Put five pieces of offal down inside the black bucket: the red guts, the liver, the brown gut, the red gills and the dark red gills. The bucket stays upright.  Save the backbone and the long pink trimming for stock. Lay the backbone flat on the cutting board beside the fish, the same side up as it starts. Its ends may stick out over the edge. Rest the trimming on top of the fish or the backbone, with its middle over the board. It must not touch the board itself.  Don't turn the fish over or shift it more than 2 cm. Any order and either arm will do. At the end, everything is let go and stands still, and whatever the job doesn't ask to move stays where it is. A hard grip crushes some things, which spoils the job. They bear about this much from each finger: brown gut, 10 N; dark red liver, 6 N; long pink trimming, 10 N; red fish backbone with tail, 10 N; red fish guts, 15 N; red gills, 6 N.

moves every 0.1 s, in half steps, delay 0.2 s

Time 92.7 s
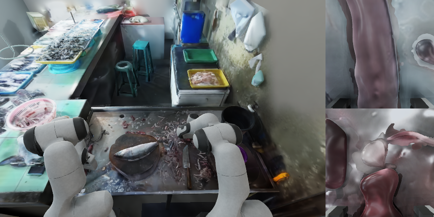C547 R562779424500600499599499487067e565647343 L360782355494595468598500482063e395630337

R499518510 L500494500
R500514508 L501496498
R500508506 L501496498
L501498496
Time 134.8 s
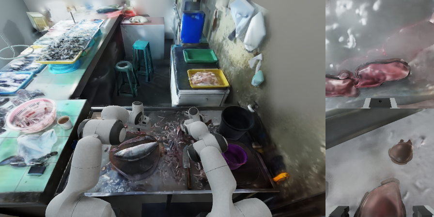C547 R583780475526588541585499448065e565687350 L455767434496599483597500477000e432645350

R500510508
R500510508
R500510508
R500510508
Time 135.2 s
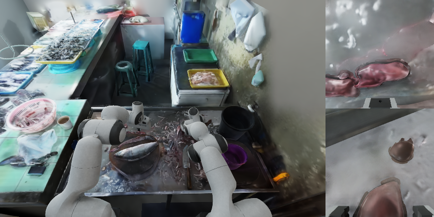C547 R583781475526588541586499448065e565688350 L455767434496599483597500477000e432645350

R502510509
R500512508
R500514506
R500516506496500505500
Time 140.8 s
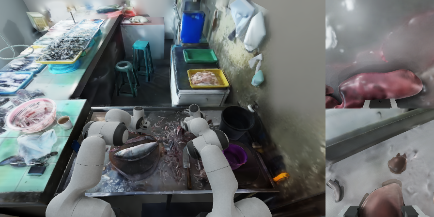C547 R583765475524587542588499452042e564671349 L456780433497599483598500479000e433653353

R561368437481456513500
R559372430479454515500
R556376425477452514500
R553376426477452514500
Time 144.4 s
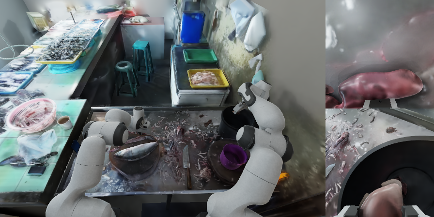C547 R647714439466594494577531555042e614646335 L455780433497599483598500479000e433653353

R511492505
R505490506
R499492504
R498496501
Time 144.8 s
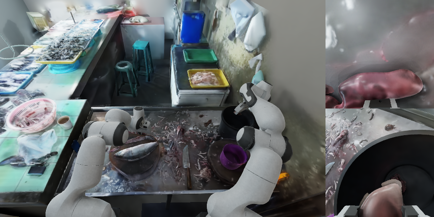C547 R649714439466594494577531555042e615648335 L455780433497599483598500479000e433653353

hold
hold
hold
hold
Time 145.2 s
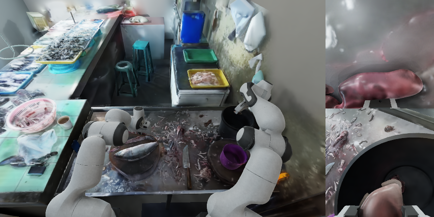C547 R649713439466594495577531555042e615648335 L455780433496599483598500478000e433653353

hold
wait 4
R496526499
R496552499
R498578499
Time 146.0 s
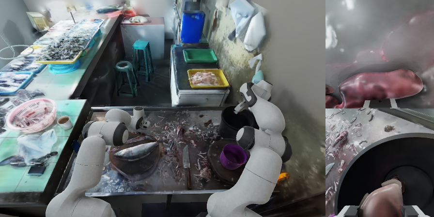C547 R649714439466594494578531555042e615649335 L455780433496599483598500478000e433653353

R501596504
R503592505
R505592506
R507590506
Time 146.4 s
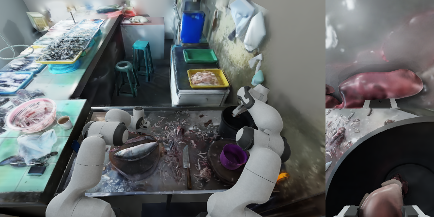C547 R648726438465593492578533553042e616651336 L455780433496599483598500478000e433653353

R507582506505498497500
R508586507505498497500
R508590509506498495500
R508584509507496496500
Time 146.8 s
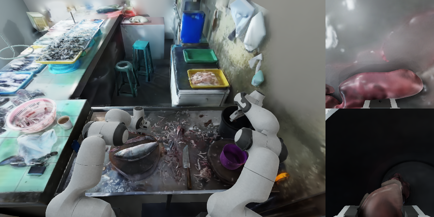C547 R647739438465593492578534553042e617656338 L455779433496599483598500478000e433653353

R510588509507496496500
R510590509507496496500
R512584510506498495500
R513576512506498495500
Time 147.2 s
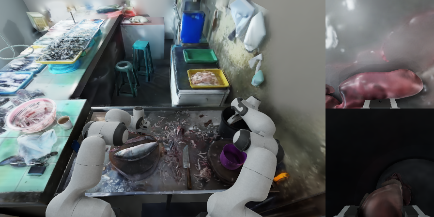C547 R647752438465593492578534553042e617662339 L455779433496599483598500478000e433653353

R514564515507498496500
R516552517507496496500
R516538517507496496500
R516532517507496496500
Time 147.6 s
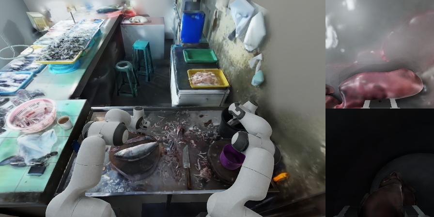C547 R646762437465593492578534552042e618668340 L455779433496599483598500478000e433653353

R516528517507498496500
R514526517507498496500
R514524517507498496500
R514524517507498496500
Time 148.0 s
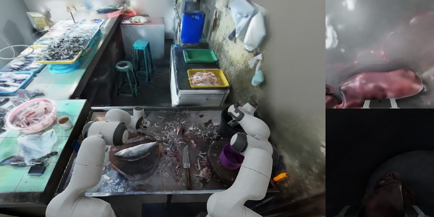C547 R646766437464593492578535553042e618671341 L455779433496599483598500478000e433653353

R514526515508496494500
R514522515508496494500
R512518514507496496500
R512512514506498495516
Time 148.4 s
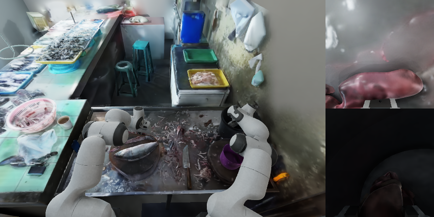C547 R647769437464593492578534553042e618674341 L455779433496599483598500478000e433653353

R512510514506498495516
R512506514506498495510
R513506512506498495500
R513504512506498495500
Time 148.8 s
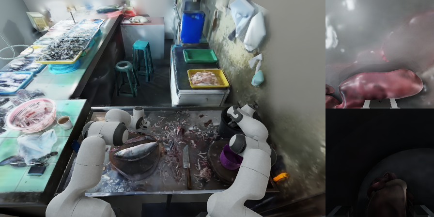C547 R647770438464593492578534553058e618675341 L455779433496599483598500478000e433653353

R513504512506498495500
R512504510506498495500
R508506509
R505504506
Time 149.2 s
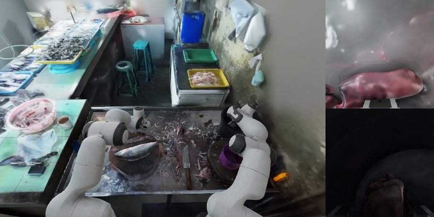C547 R648770438466594493578532554058e617675342 L455779433496599483598500478000e433653353

hold
hold
hold
hold
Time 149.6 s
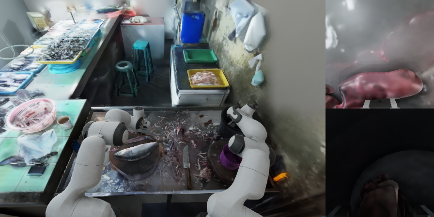C547 R648771439467594494578531555058e617676342 L455779433496599483598500478000e433653353

R498466499
R498436499
R499388498
R495350494
R492326485494500505500
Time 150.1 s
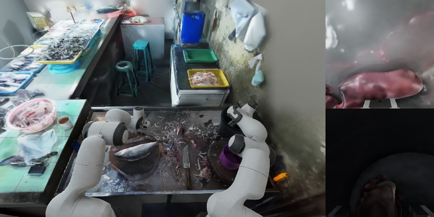C547 R650766441468595496578528555058e617673341 L455779433496599483598500478000e433653353

R489316476492502506500
R486318471492506506500
R485326466493510504500
R476342468498526501500
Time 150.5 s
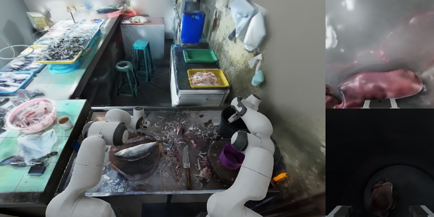C547 R651741444469595498578527557058e616662340 L455779433496599483598500478000e433653353

R466354469501538498500
R437400475503542497520
R414440480504542495520
R397474482504540495511
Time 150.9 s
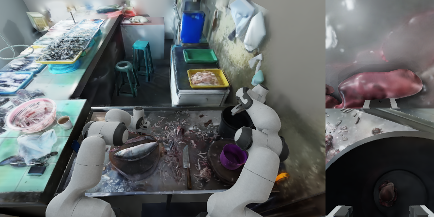C547 R649719446471596506586523546066e613648336 L455779433496599483598500478000e433653353

R388494483502538494500
R389498481502538492500
R393496480502538492500
R420494474502530494500
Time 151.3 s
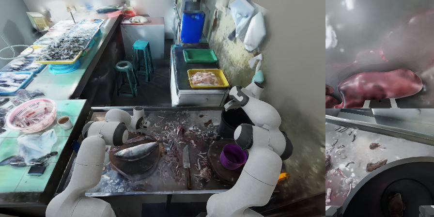C547 R635716450476596515593518531078e607637333 L455779433496599483598500478000e433653353

R420492474502528494500
R421492478504532495500
R411494484504534495500
R422494481504528495500
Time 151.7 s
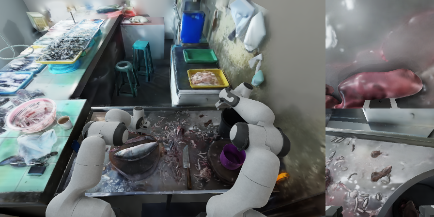C547 R623716452482596522597514519078e600632332 L455779433496599483598500478000e433653353

R420496482504528495500
R419496484504532493500
R414498487505534491500
R430498481502526492500
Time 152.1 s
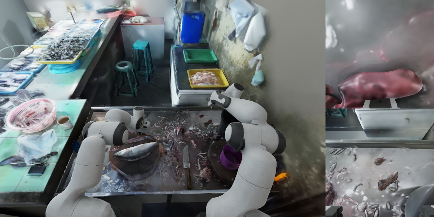C547 R611716455487595528599512506078e593629331 L455779433496599483598500478000e433653353

R430508483503532490500
R435518487505538489500
R448520486505534491500
R453542490507538490500
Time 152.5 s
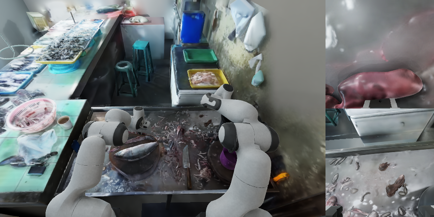C547 R600717458496594533599508491078e586628332 L455779433496599483598500478000e433653353

R464562495509544490500
R481558494507536492500
R497574495507534492500
R513582498507534492500
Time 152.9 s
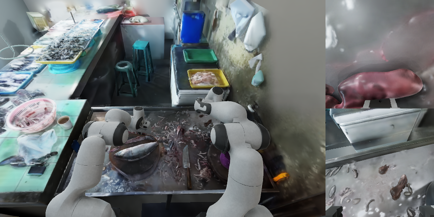C547 R592722460506592538596504474078e579630334 L455779433496599483598500478000e433653353

R525588499507536492500
R529596500509536490500
R530600505509536490500
R531600509509536490500
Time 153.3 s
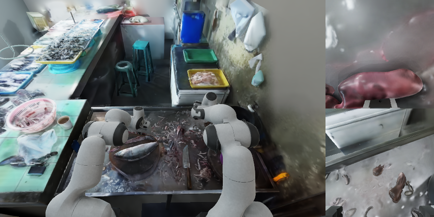C547 R594733460516590540591502459078e573637339 L455779433496599483598500478000e433653353

R524578509508528494500
R526578510509528492500
R530582511509532492500
R534588510509534492500
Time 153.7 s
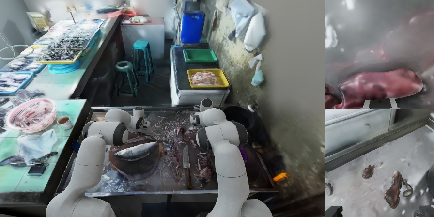C547 R598746461525588540585500447078e568647343 L455779433496599483598500478000e433653353

R526578510508528494500
R524574509510526495500
R525566507509524497500
R525558506507524496500
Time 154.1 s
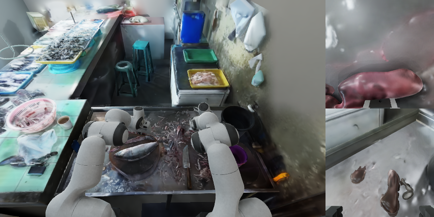C547 R601756463533586540578499437078e564656347 L455779433496599483598500478000e433653353

R526550504507522498500
R524544503505520497500
R523538501504518499500
R521534498502516499500
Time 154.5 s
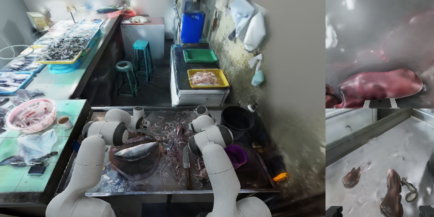C547 R602763465538583540573499432078e562664348 L455779433496599483598500478000e433653353

R520532496502516501500
R521530494502516501500
R521530492500516500500
R522526490500514500500
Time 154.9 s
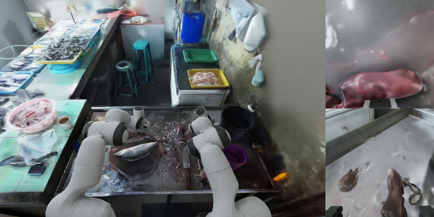C547 R603766466540582540571500429078e561669349 L455779433496599483598500478000e433653353

R520522489500514500500
R519516487498512501500
R519512487498512501500
R519512487498512501500
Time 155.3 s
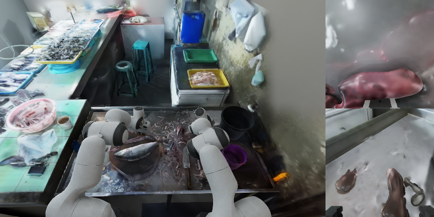C547 R604768466541581541570500428078e561671349 L455779433496599483598500478000e433653353

R519512485498512501500
R517512486498510501500
R509508490498506501500
R504504493
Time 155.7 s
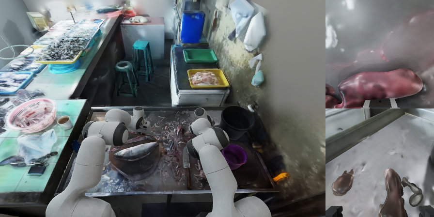C547 R605769465542582539567500426078e561672349 L455779433496599483598500478000e433653353

R501500496
hold
hold
hold
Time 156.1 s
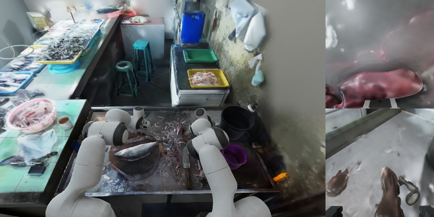C547 R606769465543582538566500425078e561672349 L455780433496598483598500478000e433653353

L501502498
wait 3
L501514498
L501518498
L501520498
L500522500
L501524502
L501526502
L503526509
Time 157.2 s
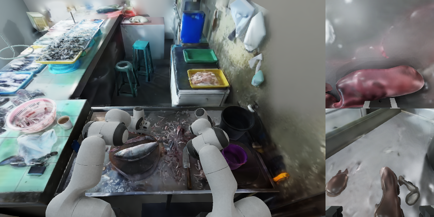C547 R606769465543582538566500425078e561672349 L455780432496598482598500478000e433653353

L504528514
L509528526
L512530537
L517530549
L519532556
L520534560
